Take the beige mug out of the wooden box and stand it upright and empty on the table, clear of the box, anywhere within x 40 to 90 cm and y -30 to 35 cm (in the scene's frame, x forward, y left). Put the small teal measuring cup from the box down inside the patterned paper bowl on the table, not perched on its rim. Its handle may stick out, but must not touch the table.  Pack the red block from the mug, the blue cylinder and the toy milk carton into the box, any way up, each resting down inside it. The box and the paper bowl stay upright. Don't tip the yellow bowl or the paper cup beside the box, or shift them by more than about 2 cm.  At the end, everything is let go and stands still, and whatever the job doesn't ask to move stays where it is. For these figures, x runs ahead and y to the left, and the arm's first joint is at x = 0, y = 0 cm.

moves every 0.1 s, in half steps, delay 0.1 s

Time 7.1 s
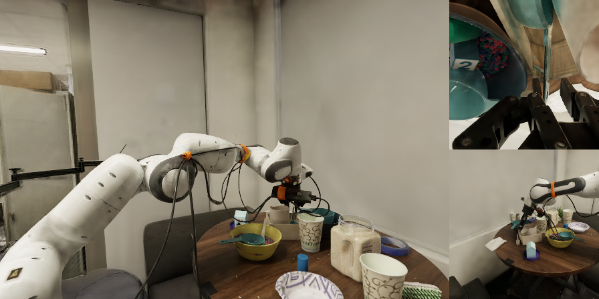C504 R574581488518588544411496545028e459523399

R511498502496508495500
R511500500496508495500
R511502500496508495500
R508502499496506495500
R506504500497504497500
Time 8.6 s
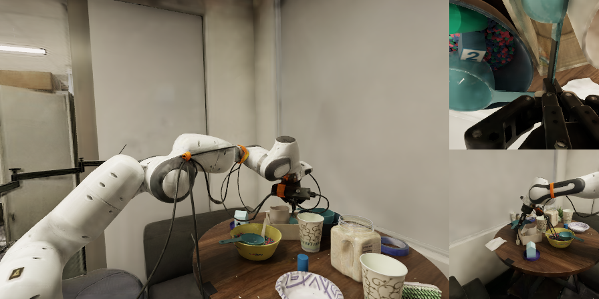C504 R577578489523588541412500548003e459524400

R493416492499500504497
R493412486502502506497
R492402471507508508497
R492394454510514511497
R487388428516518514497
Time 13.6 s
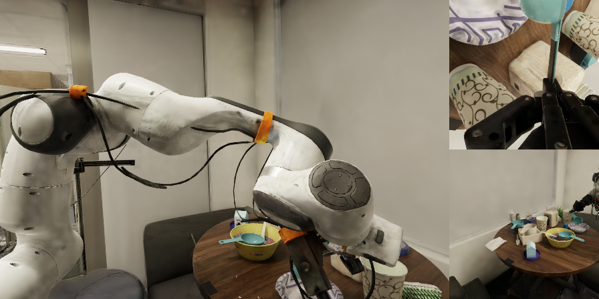C504 R568569382538563567482434573003e432490360

R492496503
R493494505
R493494505
R493492505
R495494504
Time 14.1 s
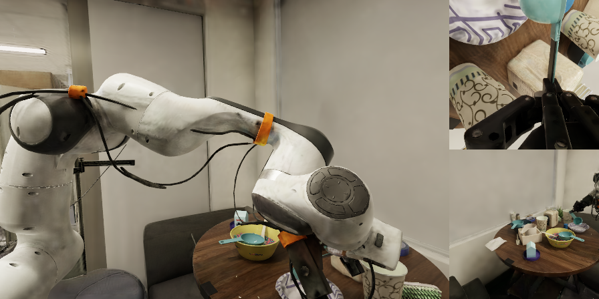C504 R568569382539561568480433572003e432490360

R496496501
hold
hold
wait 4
R502524499
R502546499
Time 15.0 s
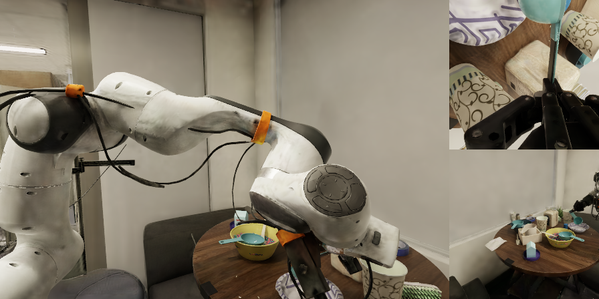C504 R567568382539561569480433571003e431490360

R504558499
R508562497
R511552496
R514542497
R514526497
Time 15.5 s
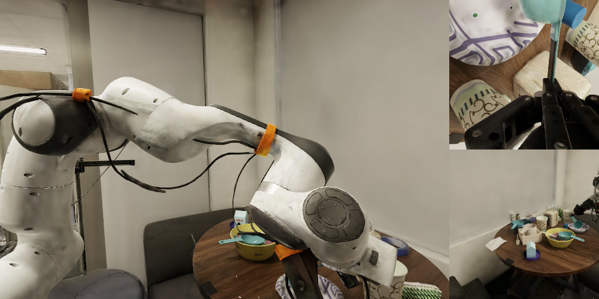C504 R566576382538561569480432571004e433491360

R514516497
R514508497497502499520
R514506497497502499520
R512506498497502499519
R510506498499500498510
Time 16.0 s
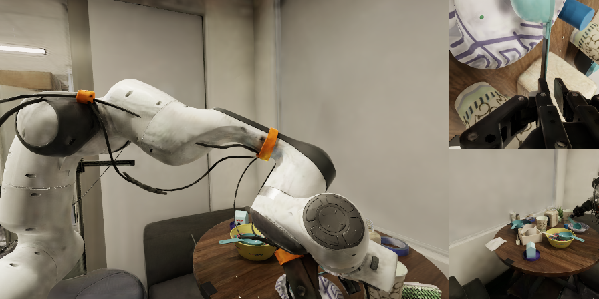C504 R567578382539561569480433571018e434491360

R508504499
R508502499
R496472489
R484444478497498497500
R468430501495492491512
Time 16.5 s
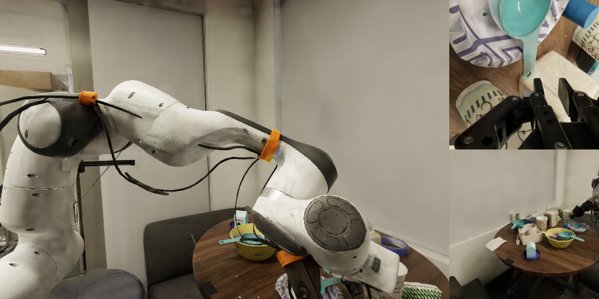C504 R568578382540561568480433572024e434491360

R450422526491486488512
R441434560487480488525
R432452582484478486516
R433468590484478485514
R434480589481480483521
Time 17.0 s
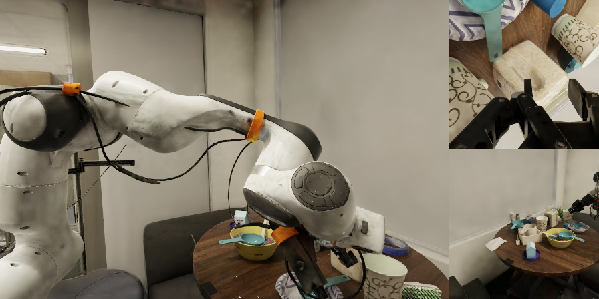C504 R565566389541560569468438572048e428489361

R436484587481480483514
R438484582481480483513
R440486581481480483517
R442486580481480483514
R444488580481480483511
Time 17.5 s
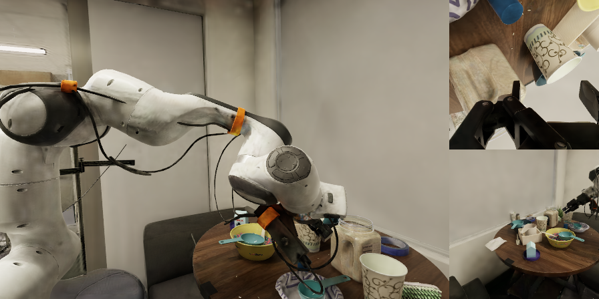C504 R560562407540560569453449572072e421486364

R446490581481480481510
R449494582482480481508
R450496580482482481508
R453498581482482481500
R458500583482482481500
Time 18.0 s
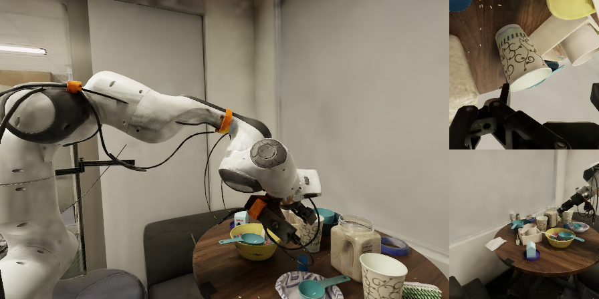C504 R555560425539561569439462569087e418485367

R460502583482482481500
R466506582482480481500
R472512582482480481500
R478518580482480481500
R489526582482480481500
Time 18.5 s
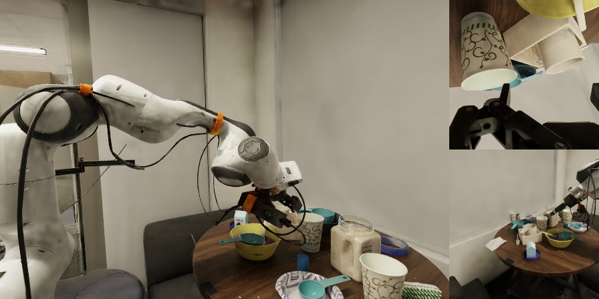C504 R550559441539562568428474565087e417485370

R496532584484480480500
R506530581485482482500
R509522561488486485500
R514520550491488486500
R514516544491490488500
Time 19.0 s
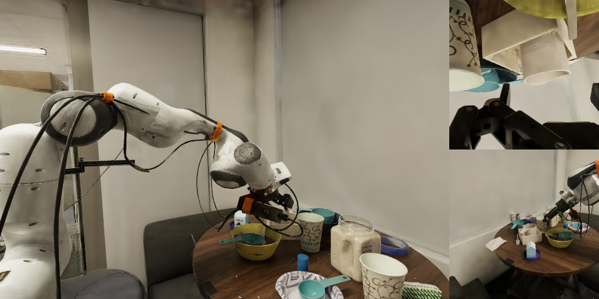C504 R548565457538564567419488558087e422487374

R514516540491490488500
R512514538494490489500
R510512533495492491500
R508508527495494493500
R507506525495494493500
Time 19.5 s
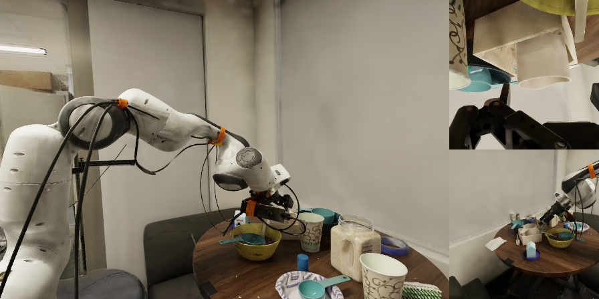C504 R550568462538564567416494554087e426489377

R504504524495494493500
R504504524495494493500
R504504522495494493500
R504502518496496495500
R502500512
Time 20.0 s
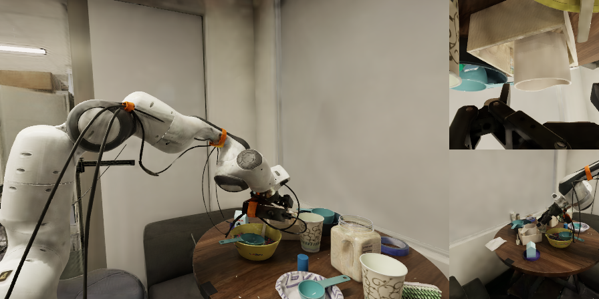C504 R551570466539564567414498552087e428490379

R501498508
R500498506
R499498504
R499498504
R499498504
hold
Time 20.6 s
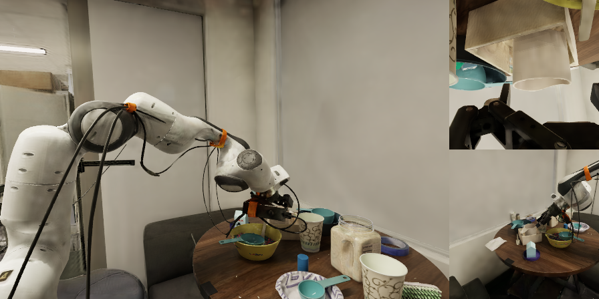C504 R551570467539564567414498551087e429491379

hold
R501502497
R501502497
hold
hold
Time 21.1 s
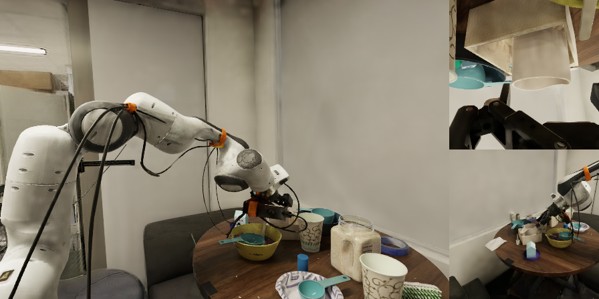C504 R551570467539564566414500551087e429491380

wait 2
R512518510
R525538521
R532552535
R538558548
R537552550
R534542547
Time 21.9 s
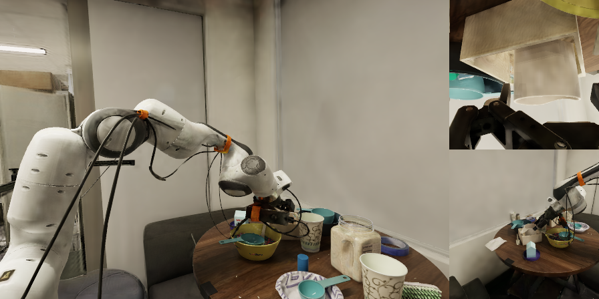C504 R554576470538565566414499551087e434493382

R526528537
R521516529
R515506518
R509498512
R505496507
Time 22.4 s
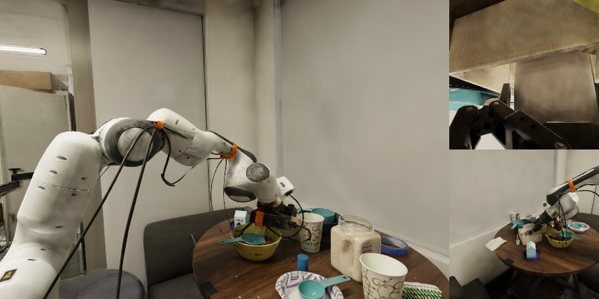C504 R558583477538565565414499551087e440499387

R501494504
R501496504
R499498503
hold
hold
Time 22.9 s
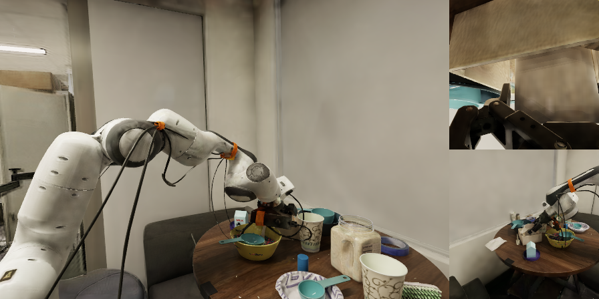C504 R558583477539565566414500551087e441499387

hold
hold
R501498497503500501460
R501498497500500500460
R500498500500500500460
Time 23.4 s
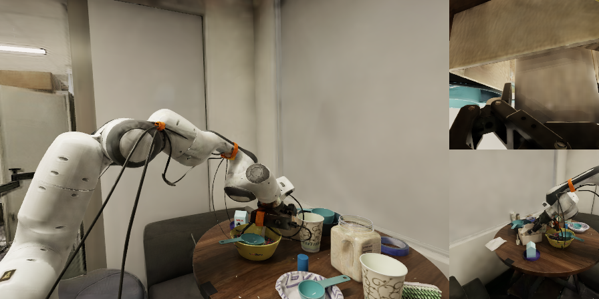C504 R559582477539564566414500551082e441499387

R498500501500500500460
R498500501500500500460
R498498501500500500460
R501482502
R504464501
R504438501
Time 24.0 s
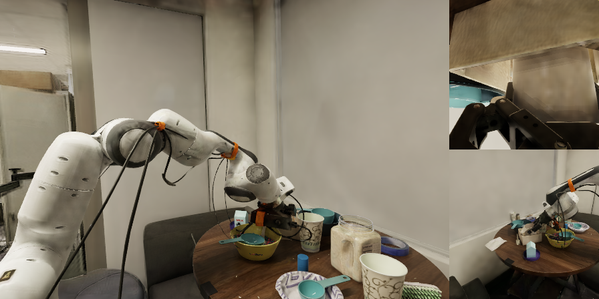C504 R559582477539564566414500551079e441499386

R504418501
R499402498
R494394496
R490422495498500507490
R487452494498500507490
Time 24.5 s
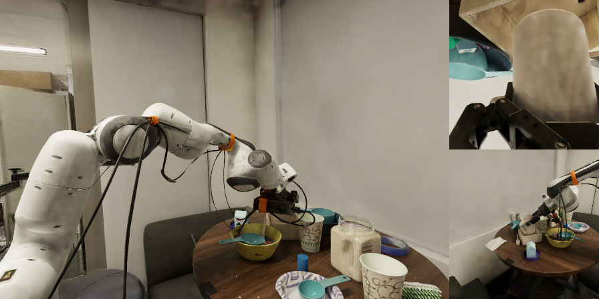C504 R562568478540562567414501551079e439497385

R485482495498500507490
R487496494496500506490
R488500496496500506490
R488500496496500506490
R490498495498502505490
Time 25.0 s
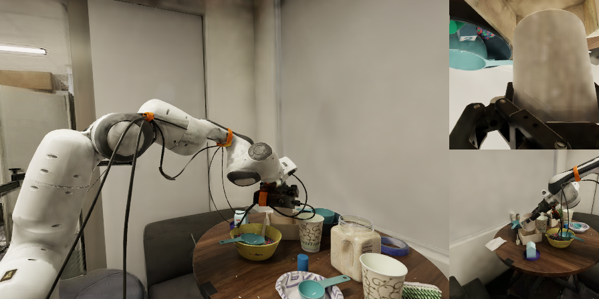C504 R561564478540563567414501550079e437496385

R490494497
R492494496
R492496496
R494500496
R496504495
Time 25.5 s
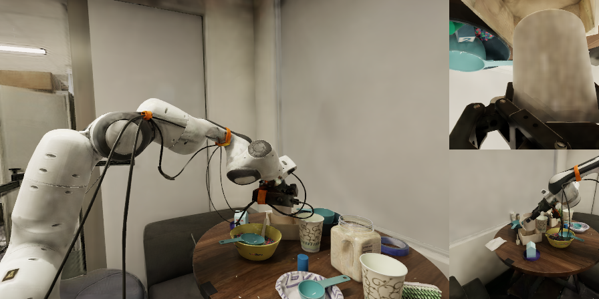C504 R561563478539564566414500551079e436495385

R497504497
hold
hold
hold
hold
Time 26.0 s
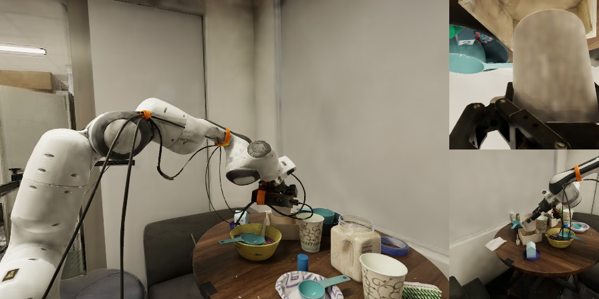C504 R560564477539564566414499551079e435495385

R502508499483496495490
R503516497468492493490
R504520499456490490490
R506520500454488489490
R513512502454488489490
R519506500451488488490
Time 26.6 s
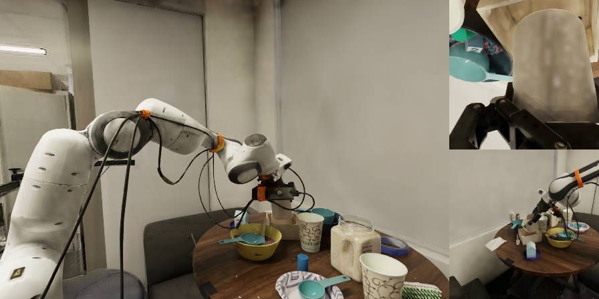C504 R559567475539575554412514545079e435495386

R527498499451488488490
R532496501451488488490
R536492506450486486490
R539488507450486486490
R539484509448486487490
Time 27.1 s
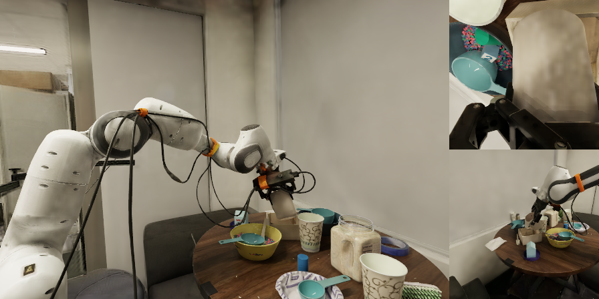C504 R560566471541587527410534528079e434496390

R540482511448486487490
R540490516448486485490
R538502518448486485490
R536514523448486485490
R535518526448486485490
